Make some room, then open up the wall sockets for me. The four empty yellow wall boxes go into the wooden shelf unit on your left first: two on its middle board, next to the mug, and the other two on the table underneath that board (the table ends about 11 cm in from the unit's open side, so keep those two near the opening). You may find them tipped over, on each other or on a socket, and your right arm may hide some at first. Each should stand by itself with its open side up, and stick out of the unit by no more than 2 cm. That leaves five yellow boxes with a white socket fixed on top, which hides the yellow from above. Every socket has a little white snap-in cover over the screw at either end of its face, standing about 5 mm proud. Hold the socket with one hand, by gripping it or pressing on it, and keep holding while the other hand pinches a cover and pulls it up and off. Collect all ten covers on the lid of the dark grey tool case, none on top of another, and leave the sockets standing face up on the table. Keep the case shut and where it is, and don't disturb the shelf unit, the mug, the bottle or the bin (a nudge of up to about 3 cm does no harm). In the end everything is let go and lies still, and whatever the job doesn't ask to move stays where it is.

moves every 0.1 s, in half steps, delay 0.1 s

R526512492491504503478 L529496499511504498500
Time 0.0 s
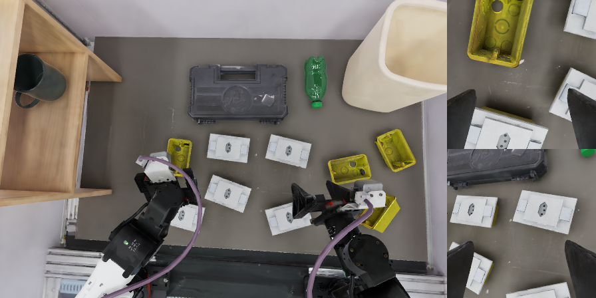C583 R542656249479542588595532507089 L458680251500576565599489512088

R554524483483508503478 L557490500521508496500
R567530479481512505483 L571488502528508493500
R572532470477512506500 L575476511536504490500
R567534465476508508500 L573468521541500487500
R569538466474508510500 L573464523543498487500
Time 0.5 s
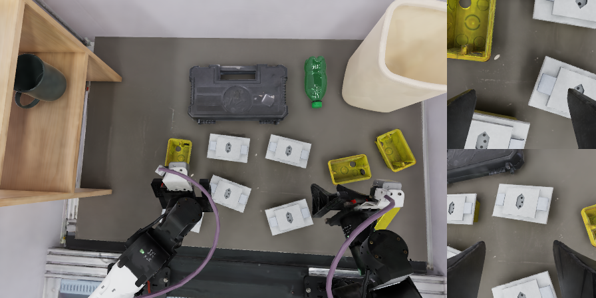C583 R553660247486550585594533496067 L469681247507571570599488502088

R569540464472508509500 L577462522543500485500
R566542461472504509500 L580464520543498485500
R562540460472502507500 L576466520543498485500
R564538463472502507500 L579464514543498485500
R563540465472500507500 L579460512544498483500
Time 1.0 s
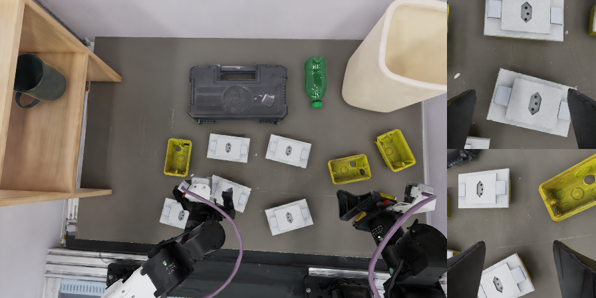C583 R570667242493563577590537478066 L484679246516555582598483492088

R562536468472500507500 L576458509543498485500
R562530468474500508500 L573456503543500485500
R562520472478500508500 L572456496545500486500
R563512477481500507500 L568454492543500485500
R567512477481502507500 L564454483543500485500
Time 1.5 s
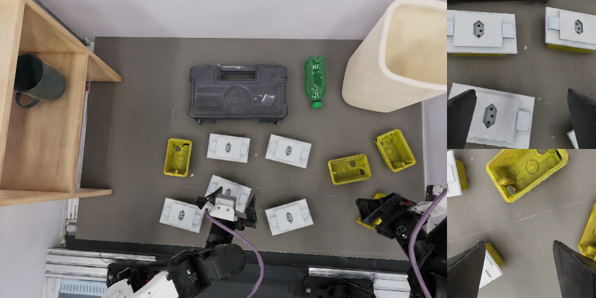C583 R585677235495577564585536463066 L500676243525536590596480481088

R569514478481502507500 L557452478541500485500
R567514477481502507500 L549452474539500485500
R569518478481502507500 L543452473537498484500
R564518481481500505500 L539454474533498484500
R558518484483500505500 L530456477529496485500
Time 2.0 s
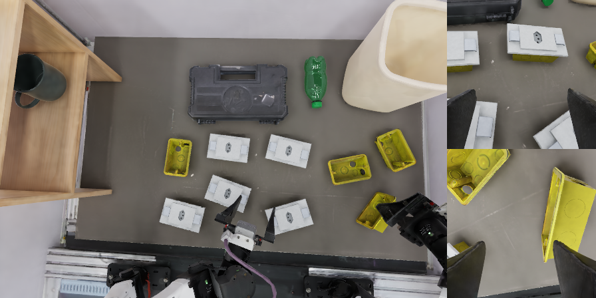C583 R600684230495586551580534450066 L512673236533516593593480471088

R545510488487500504500 L521460483525496486500
R532512493489500502500 L517464497521496487500
R523512498492500501500 L515468505518496489500
R518514499492500499500 L517474509516498493500
R520514500494502499500 L517476509516498493500
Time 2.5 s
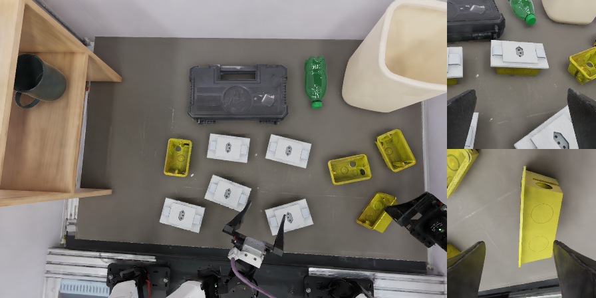C583 R606690228492590542577532445066 L518670233534502594592480467088

R522510502494502497500 L517474507514500492500
R522510502494502497500 L517472505512500492500
R522510504495502495500 L517470505512500492500
R524510504497504495500 L519470505510500490500
R523508506499504496500 L521470506510502490500
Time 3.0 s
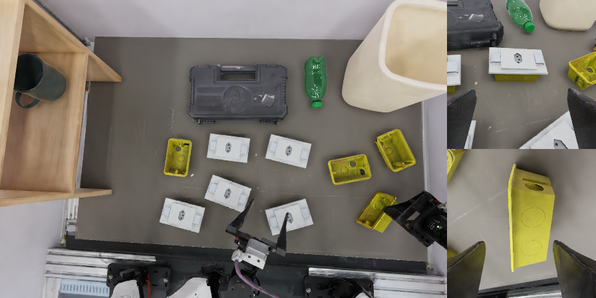C583 R607693227491592538576531443066 L519670234534498594592482466088

R521504506 L518470503508502491500
R517500505 L516466503506502489500
R513496504 L516466503506502491500
R513496504 L516468503506502491500
R513496504 L516470503506502491500
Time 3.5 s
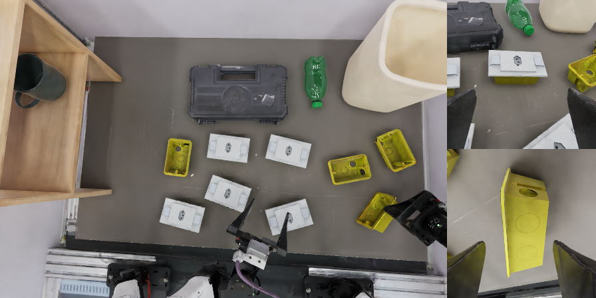C583 R608694227492592537575530442066 L519669234534496594592482466088

R511496504 L514474502503502492500
R509494506 L510486500
R507494505 L504496501
R505494505
R504496503
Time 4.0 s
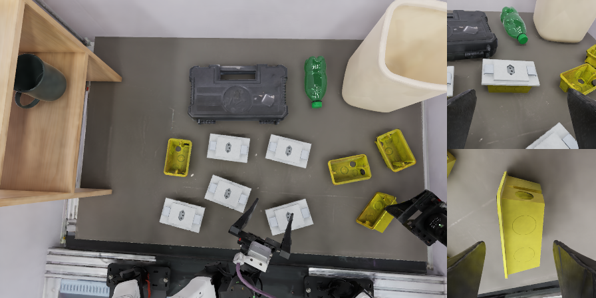C583 R610694227493593537575529441066 L521666234535493593591479465088

hold
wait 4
R494522501498500498500
R489546502496500497500
R485562503
R478572500
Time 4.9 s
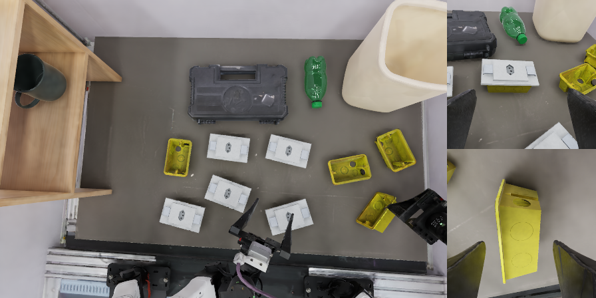C583 R611695228496592538576528441066 L521666234535493593591479464088

R477562502
R483548505
R487532504
R486524500
R485520495
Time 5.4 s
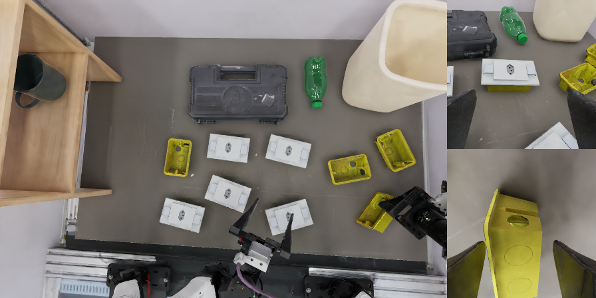C583 R610703230496592538576527441066 L521666234535493593591480464088

R481518491
R480518488495498505460
R480518488495498505460
R481516491495498503460
R485514491495500503460
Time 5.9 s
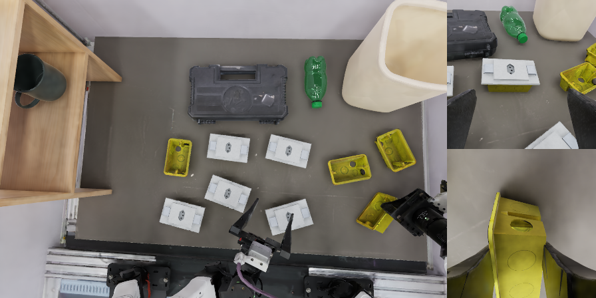C583 R610704230496592538576527441042 L521666234535493593591480464088

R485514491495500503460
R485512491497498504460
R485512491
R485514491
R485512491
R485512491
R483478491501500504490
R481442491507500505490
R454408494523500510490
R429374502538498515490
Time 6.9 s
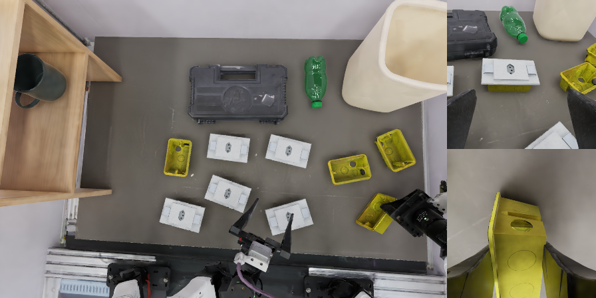C583 R609702229496593538576527441042 L521666234535493593591480464088

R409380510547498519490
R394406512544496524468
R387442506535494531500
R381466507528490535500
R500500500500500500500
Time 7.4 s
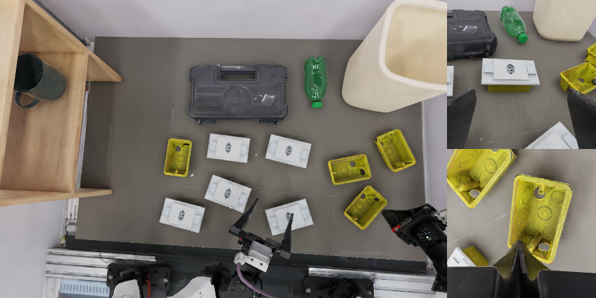C583 R595685230491580559575545451000 L521666234535493593591480464088

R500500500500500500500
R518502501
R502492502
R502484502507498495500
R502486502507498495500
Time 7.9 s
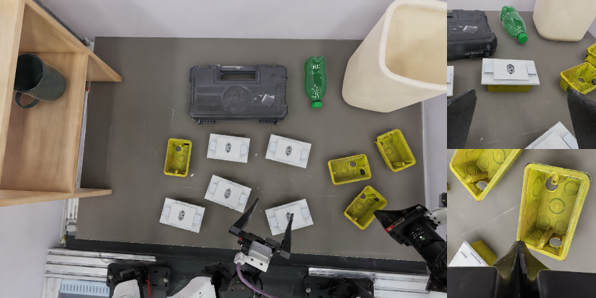C583 R593686230488580558573547450000 L521666234535493593591480464088

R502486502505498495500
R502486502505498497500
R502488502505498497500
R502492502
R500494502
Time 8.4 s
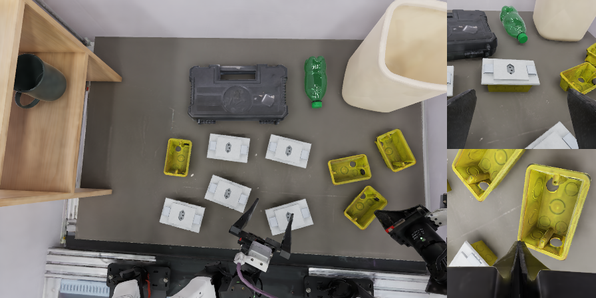C583 R593685230489580559573547451000 L521666234535493593591480464088

R500494502
R500496502
R500496502
R500496502
R521502498491504496534 L520506477502506500500
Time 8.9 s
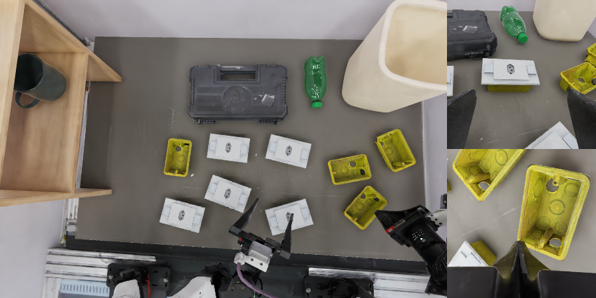C583 R593685230489580560574547451000 L521666234535493593591480464088

R542506491479508492534 L538510456504512501500
R540508491479508492529 L536510458504512501500
R542524483473510493500 L543512455506512503500
R533534475473510493500 L539504464506510501500
R535534476471510493500 L540500467508510499500
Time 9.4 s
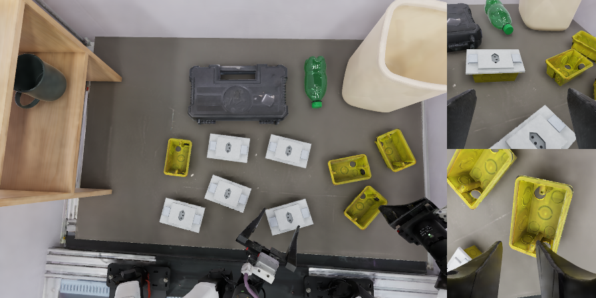C583 R598684231494583555575540448034 L526669227542493591589482458088

R534530478475510493500 L540496469507510497500
R526522480480508497500 L530490479507506495500
R519524483480508497500 L530484491505506495500
R513528484480506497500 L531484497505506495500
R511530486478506496500 L535486500505508495500
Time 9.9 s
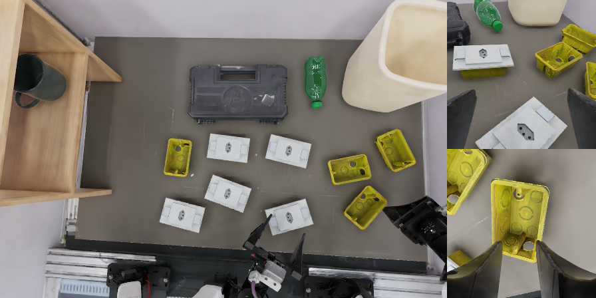C583 R602688230499588548575533442034 L530671222546492589587484454088

R508530487480508497500 L535490498507508497500
R508528489481506495500 L535494500506508499500
R506528491483508495500 L535490498506508499500
R508528491482508497500 L535488500505508497500
R507524493486508498500 L527488499505506497500
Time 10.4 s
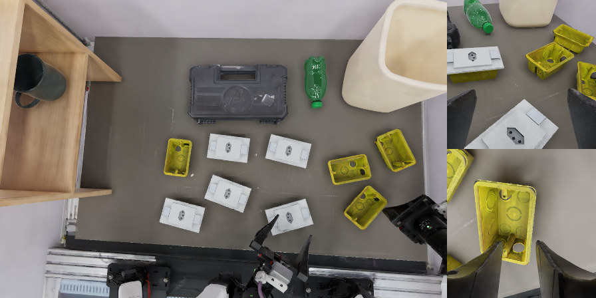C583 R604691228502591541575526439034 L535671222549491587585485450088

R505520495490508498500 L520492500505504497500
R505514497492508499500 L516494501
R503512496494506499500 L514492502
R503512496494506499500 L514488502
R503512496494506501500 L512486502
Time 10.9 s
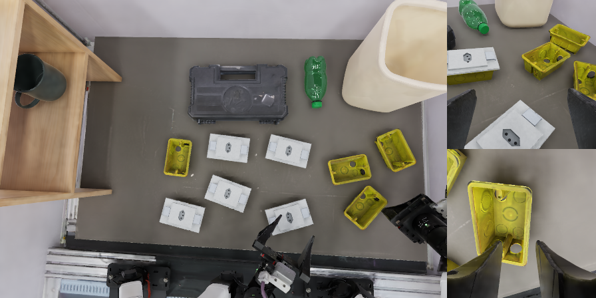C583 R604692228503592538575523438034 L536671222550490586584485449088

R502512498496506501500 L512488502
R500510498 L506494503
R500506498
hold
R498504498
